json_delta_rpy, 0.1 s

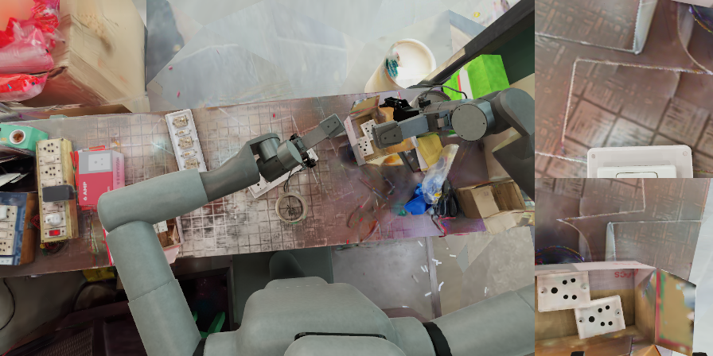R 464 -255 181, 25 25 -94, 93 21 30, 70. L 427 -60 44, 21 -38 -90, -88 -47 -1, 69. Camera 266 72 927, 10 -2 -100, -7 -100 1

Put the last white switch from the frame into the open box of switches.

{"right": {"grip": 1.00}, "left": {"position": {"x": 0.3, "y": 0.0, "z": -3.2}, "rotation": {"roll": 0.2, "pitch": -0.1, "yaw": 0.0}, "grip": 1.00}}
